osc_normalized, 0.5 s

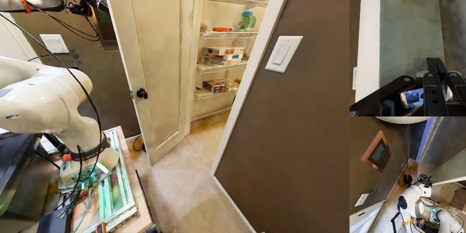R 373 -292 1285, -38 -68 -63, 87 -50 1, 0. Camera -419 -138 1221, 69 -41 -59, -52 -85 -1

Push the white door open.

[-0.740, -0.404, 0.008, 0.046, -0.027, 0.152, 0.99]
